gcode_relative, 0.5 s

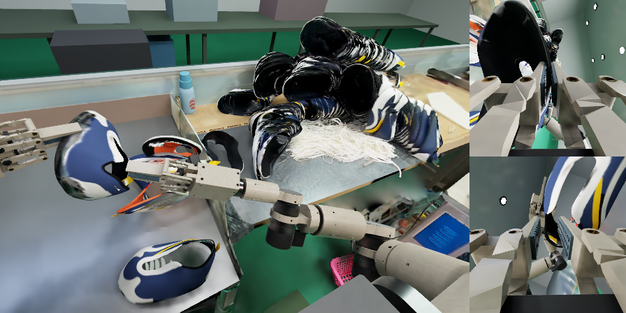R 472 -10 322, 36 90 24, 38 9 -92, 21. L 558 77 368, 33 -93 -12, -18 -19 96, 5. Base. Head -26 45. Camera 164 -25 631, 63 -37 -69, -43 -90 9

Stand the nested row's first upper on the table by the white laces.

T1 G91 G1 X11.4 Y46.6 Z14.9 A-0.3 B-0.5 C-1.0 S21.3
T2 G91 G1 X0.0 Y0.0 Z0.0 A0.0 B0.0 C0.0 S0.0
M100 (base) 0.0 -0.1 0.1
